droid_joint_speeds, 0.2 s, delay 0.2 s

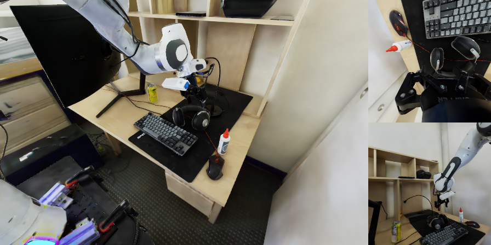R joints -5 28 -1 -105 -23 142 18, 682 -116 159, 15 -26 -95, 18 96 -23, 88. Camera 161 -418 555, 62 45 -65, 58 -81 -1

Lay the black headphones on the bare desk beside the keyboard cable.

[-0.01, 0.27, -0.05, 0.13, -0.02, 0.16, 0.01, 0.00]
